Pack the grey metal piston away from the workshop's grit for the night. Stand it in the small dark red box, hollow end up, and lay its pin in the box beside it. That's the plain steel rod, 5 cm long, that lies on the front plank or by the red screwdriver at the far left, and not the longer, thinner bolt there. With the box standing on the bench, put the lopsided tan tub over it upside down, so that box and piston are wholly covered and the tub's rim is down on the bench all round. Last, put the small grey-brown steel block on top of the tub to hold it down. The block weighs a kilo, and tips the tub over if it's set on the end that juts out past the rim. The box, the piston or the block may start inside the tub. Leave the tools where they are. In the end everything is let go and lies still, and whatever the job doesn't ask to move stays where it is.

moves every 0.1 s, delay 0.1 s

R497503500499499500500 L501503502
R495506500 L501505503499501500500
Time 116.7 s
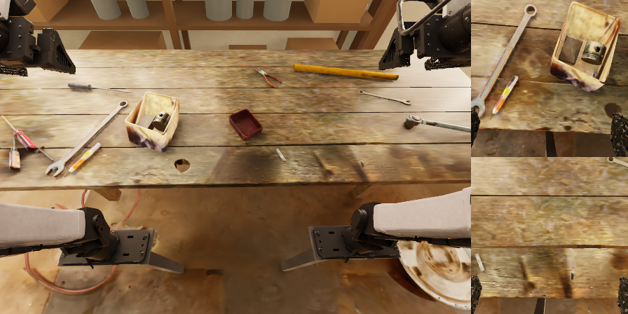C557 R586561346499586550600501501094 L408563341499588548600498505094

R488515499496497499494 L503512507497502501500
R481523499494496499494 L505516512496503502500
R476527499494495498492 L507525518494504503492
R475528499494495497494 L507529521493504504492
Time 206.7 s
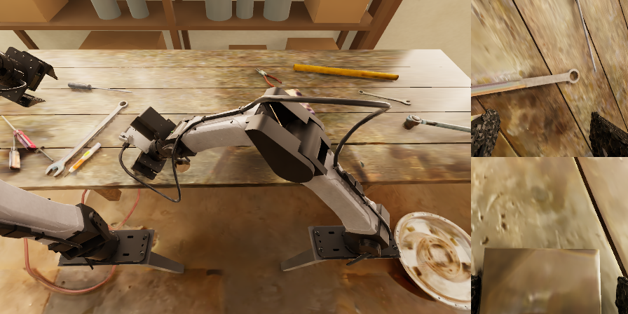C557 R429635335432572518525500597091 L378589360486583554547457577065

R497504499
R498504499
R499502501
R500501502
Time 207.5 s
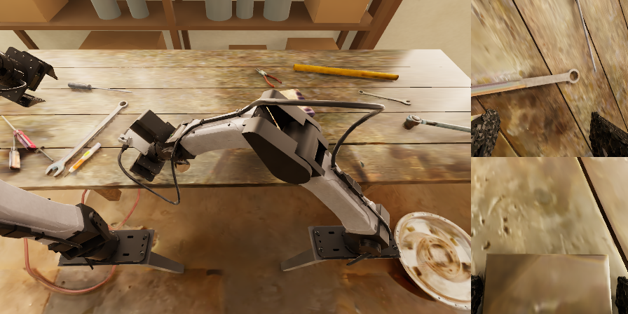C557 R428636334432571518526501597091 L378589360486583554547457577065

R501500501500500499460
R501500501500500499460
R501500501500500499460
R501500501500500499460
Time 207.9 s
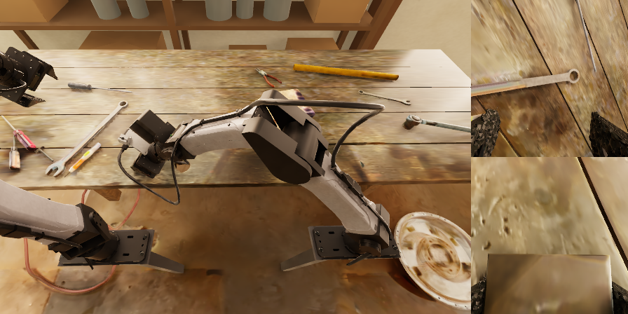C557 R428636334431571518526501597070 L378589360486583554547457577065

R501500501501500499460
R501500501501500499460
R498493502501500502490
R495486503502501504490
R489466506504500509490
R483447509506500513490
R480423510508500517490
R480424509507500517490
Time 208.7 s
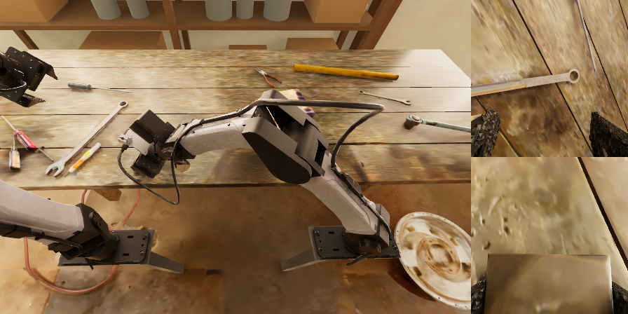C557 R428636334432571518526501597070 L378589360486583554547457577065

R479425508507500517490
R478425508508500518490
R478426508508499519490
R478426509508499519490
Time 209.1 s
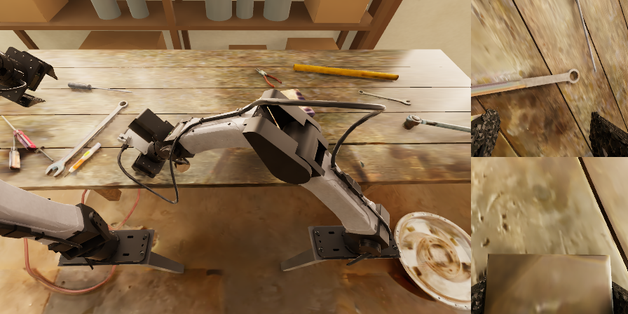C557 R429636334433572518527501596070 L378589360486583554547457577065

R478426509508499519490
R477426508508499519490
R477427508508499519490
R478429508508499519490
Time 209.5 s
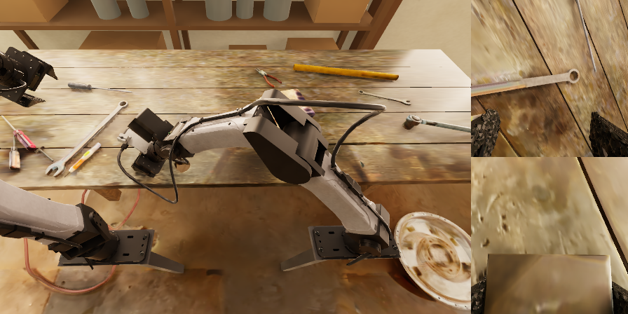C557 R428635335433572519527500596070 L378589360486583554547457577065

R477410508509499522490
R480415507508499520490
R481425507508499519490
R489427507507501516490
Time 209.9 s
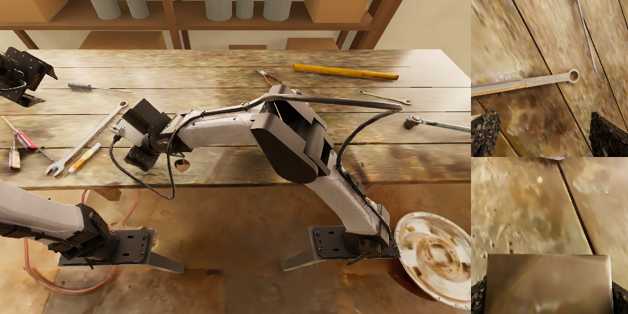C557 R425622336427565521527499596070 L378589360486583554547457577065

R498432506505501513490
R509440510504504511490
R519446514503507509490
R530456520502510508490
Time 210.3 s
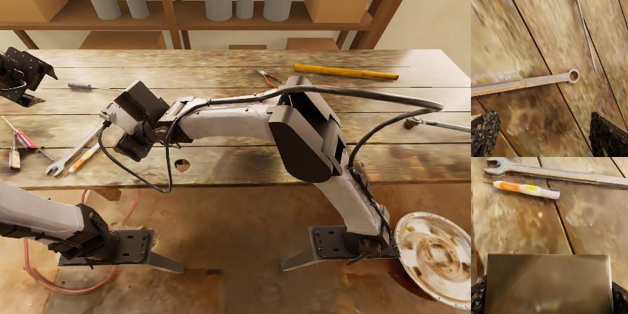C557 R426609336424560523528498596070 L378589360486583554547457577065

R539470525501512506490
R543483528500514504490
R542491529500515504490
R540492527501515505490
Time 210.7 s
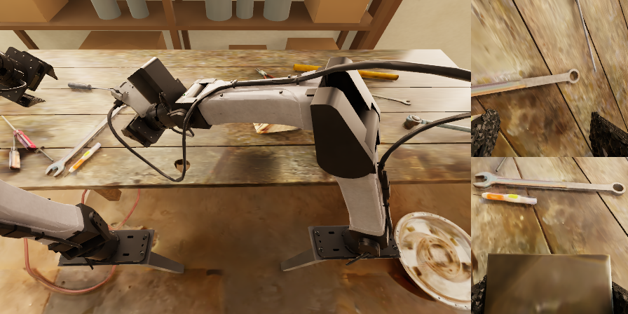C557 R439602343427561531538499592070 L378589360486583554547457577065

R538488525501514506490
R536481525503513508490
R535476526504513510490
R536474527505514510490
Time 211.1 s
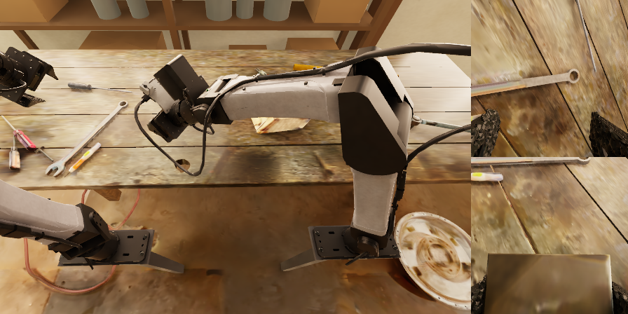C557 R451604348433564537548500588070 L378589360486583554547457577065

R535476528505514510490
R535480528505514509490
R536484528504514508490
R538487527504515507490
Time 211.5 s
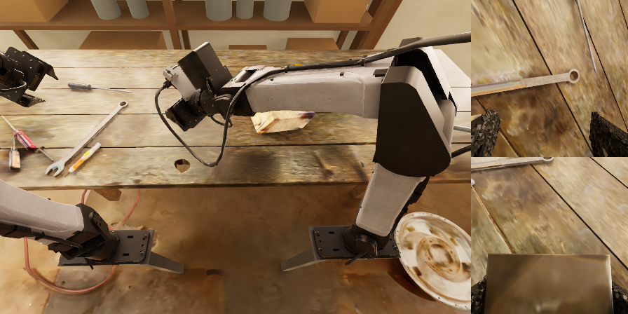C557 R465599355437563546559501580070 L378589360486583554547457577065

R539489527504515507490
R539490527504515506490
R539490527505514506490
R540490528505514506490
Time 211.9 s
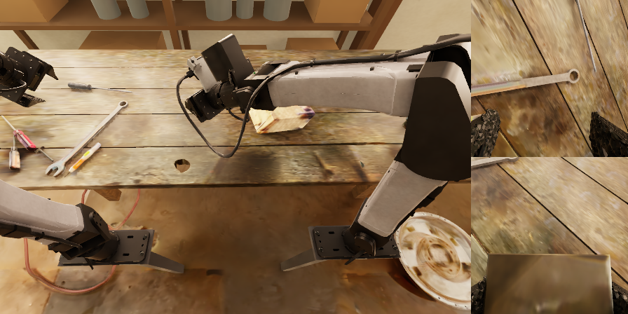C557 R478598361443562554569501572070 L378589360486583554547457577065

R541492527505514505490
R541493527505515505490
R541494527505515505490
R541496526504515504490
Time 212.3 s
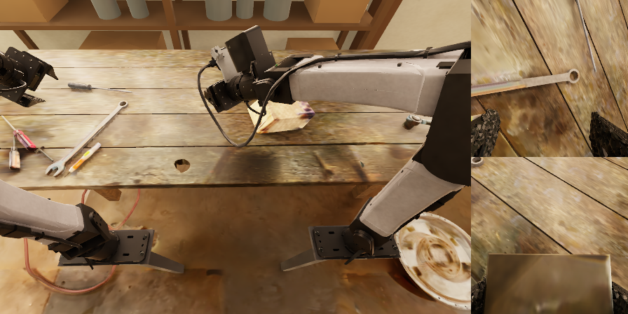C557 R490596367449562560577501564070 L378589360486583554547457577065

R542497526504514504490
R543498526504514504490
R544500524504515503490
R544501524504515503490
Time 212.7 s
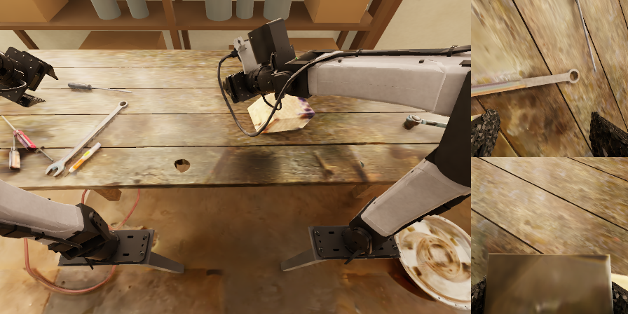C557 R503594374457561566584502554070 L378589360486583554547457577065

R543501524504514502490
R543501524504514502490
R544501524504514502490
R545503523504514502490
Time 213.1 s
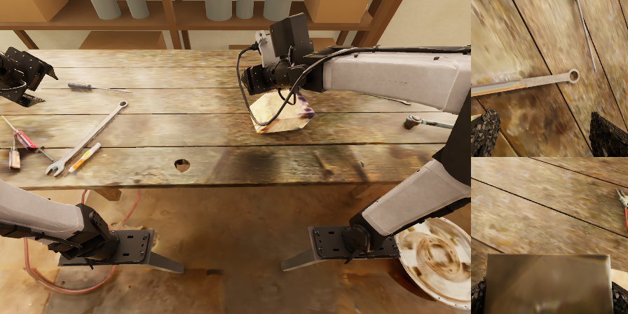C557 R516594381465561571591502542070 L378589360486583554547457577065

R545504522504514501490
R545504522504514501490
R545503523504514501490
R542505522504514501490
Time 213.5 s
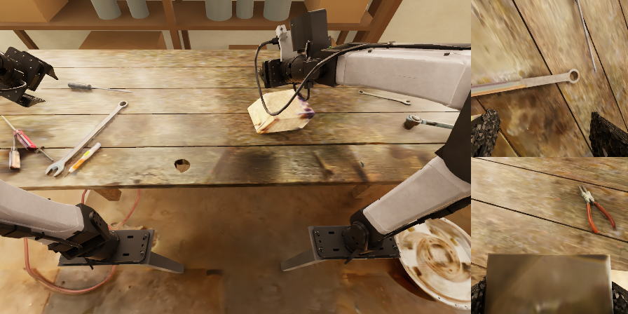C557 R530594387474561575595502531070 L378589360486583554547457577065

R538508521504513501490
R528516518504510501490
R519524516504508501490
R510531514504505501490
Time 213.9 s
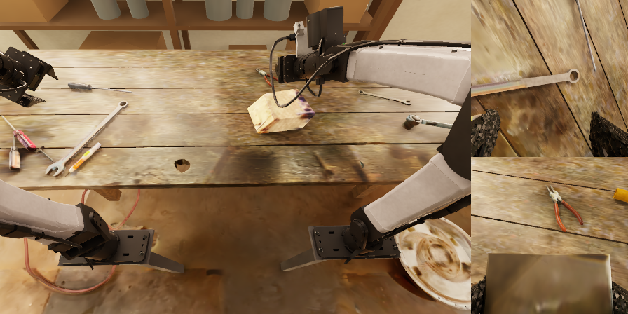C557 R542594391483560578598502520070 L378589360486583554547457577065

R505537513503504501490
R502541511502503501490
R501544510500503500490
R501549505497503499490
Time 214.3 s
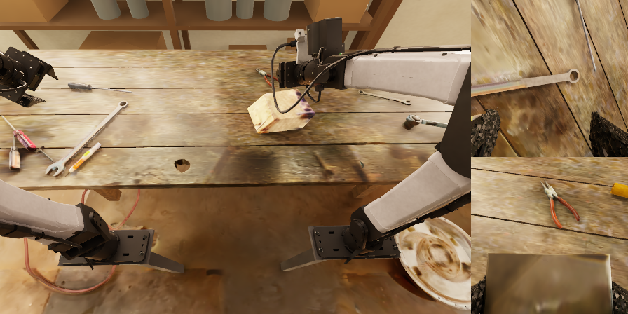C557 R543600391484561578598502519070 L378589360486583554547457577065

R501550501495503498490
R501547499495503498490
R502545498495503498490
R501543498495503498490
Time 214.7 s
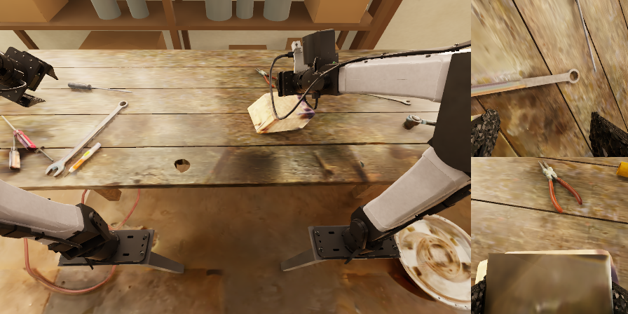C557 R543607389485565575598502519070 L378589360486583554547457577065

R501541497495503498490
R501541496495503498490
R501541495495503497490
R502540496495503497490
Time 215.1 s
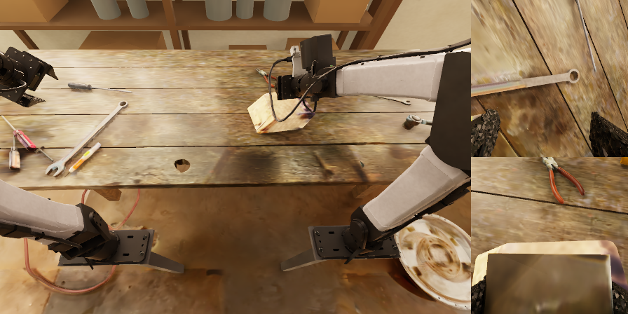C557 R543610388485567573598502518070 L378589360486583554547457577065

R502540496495503497490
R503541495494503497490
R503542494494503497490
R503541494494503497490
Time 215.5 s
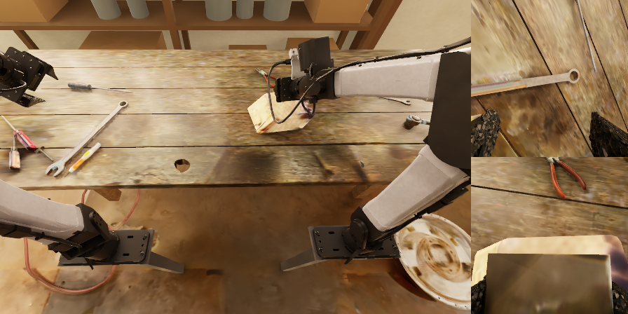C557 R543611388485568572598502518070 L378589360486583554547457577065

R503539495494502497490
R504537496495502497490
R504536496495502497490
R504536496495502497490
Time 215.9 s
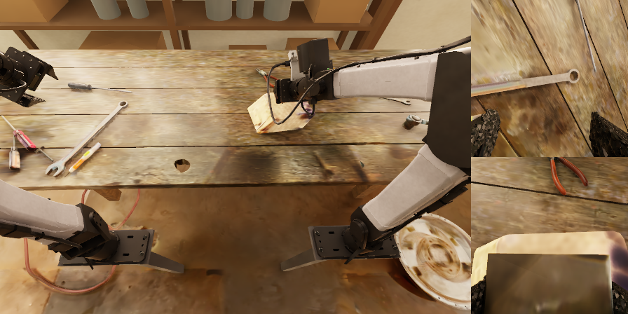C557 R542612387485568571598502518070 L378589360486583554547457577065

R504536496495502497490
R504532496496502497490
R503521498498502498490
R500505502
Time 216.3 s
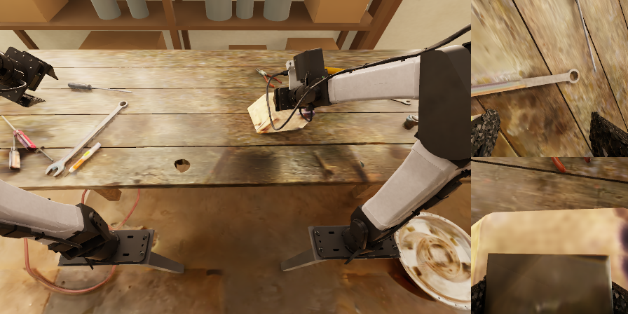C557 R543620386488572568599500517070 L378589360486583554547457577065

R500501503
hold
hold
R500502499
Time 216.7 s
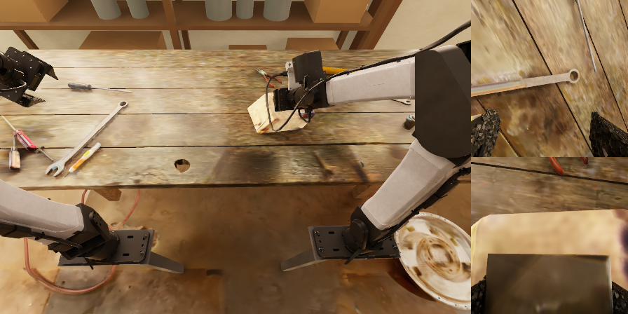C557 R543621387489571569599500516070 L378589360486583554547457577065

R500502499
R500502499499500500525
R500502499499500500525
R500502498499500499522
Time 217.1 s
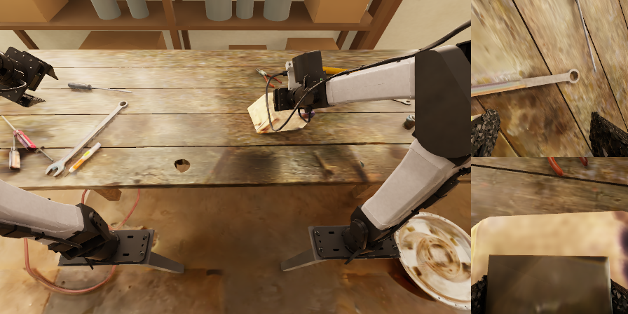C557 R542617390487565575599501516093 L378589360486583554547457577065

R504517486491500497500
R505526479486499496500
R506527478485499496500
R506521479486499496500
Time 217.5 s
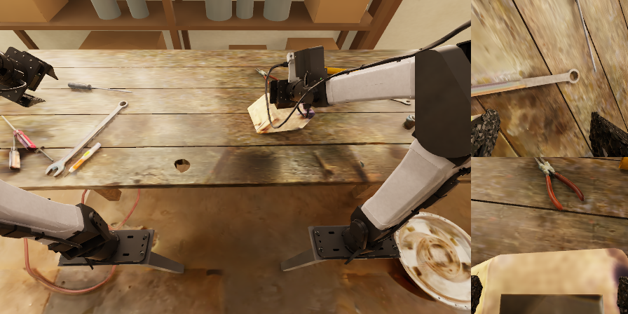C557 R542614392487561578599502515093 L378589360486583554547457577065

R506515479486499496500
R505496481487499496500
R505476483488499497500
R505463484490499497500
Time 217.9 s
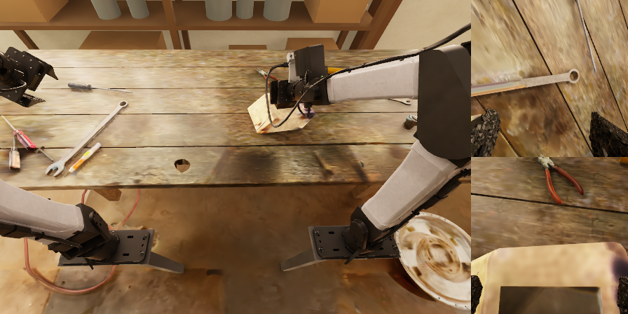C557 R542612391488564576599501515093 L378589360486583554547457577065

R506463481489499497500
R507483477486499496500
R508502475483499495500
R508519475482499494500
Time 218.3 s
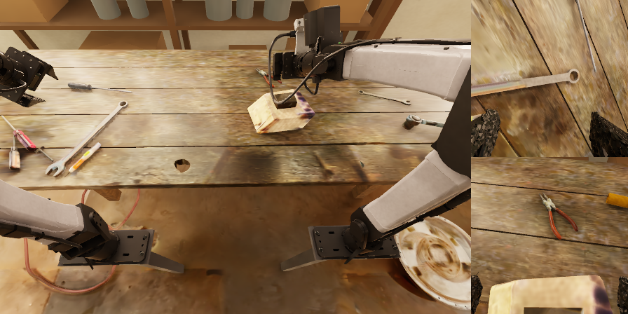C557 R541592393486559580599503515093 L378589360486583554547457577065

R508525477483499494500
R507523479485499495500
R507520481487499496500
R506518483488499496500
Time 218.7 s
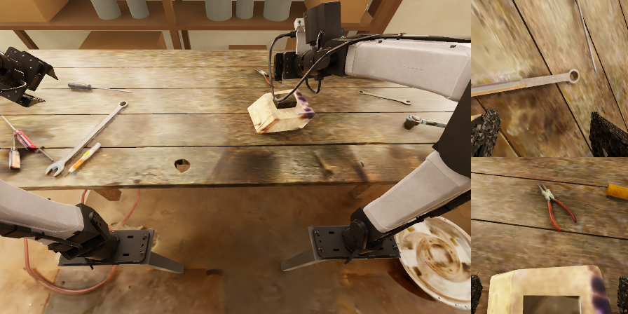C557 R542593391487563576599502515093 L378589360486583554547457577065

R506518484489499496500
R505516485490499497500
R505515486491499497500
R504512488492499498500
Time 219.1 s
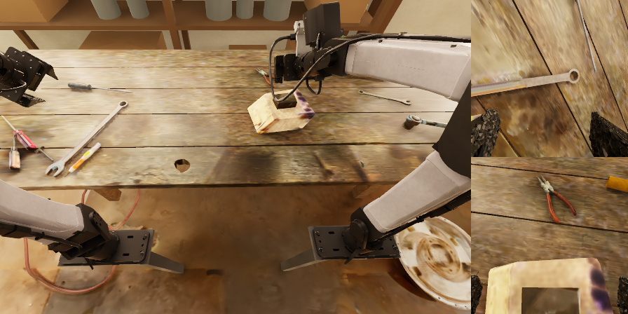C557 R542595390488566574599501515093 L378589360486583554547457577065

R503509490494499498500
R501506493496499499500
R500502496
hold
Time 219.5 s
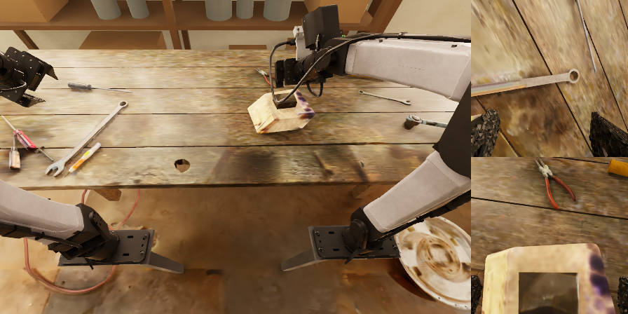C557 R543598387489570570599500515093 L378589360486583554547457577065

hold
hold
hold
hold
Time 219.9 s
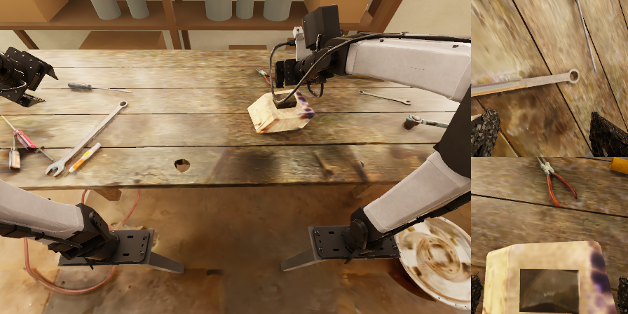C557 R543598386489571569599500516093 L378589360486583554547457577065

hold
hold
hold
hold
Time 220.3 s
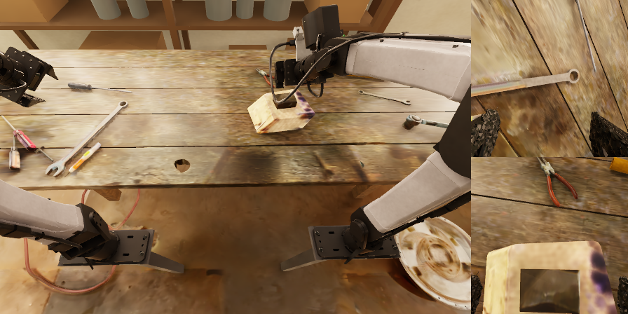C557 R543598386488571569599500516093 L378589360486583554547457577065

hold
hold
hold
hold
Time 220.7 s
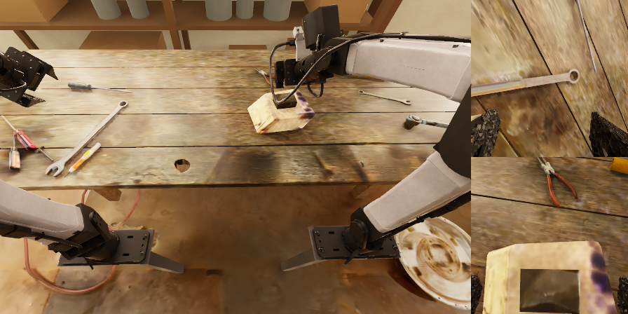C557 R543598386488571569599500516093 L378589360486583554547457577065

hold
hold
hold
hold
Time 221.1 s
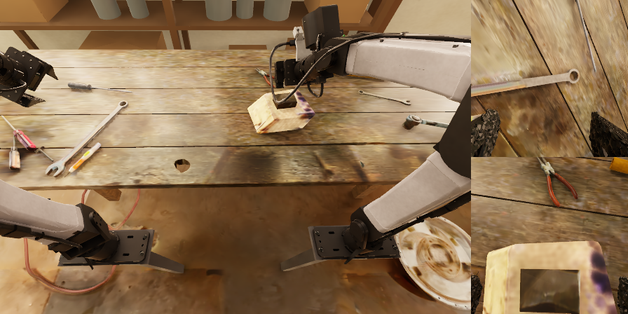C557 R543598386488571569599500516093 L378589360486583554547457577065

done
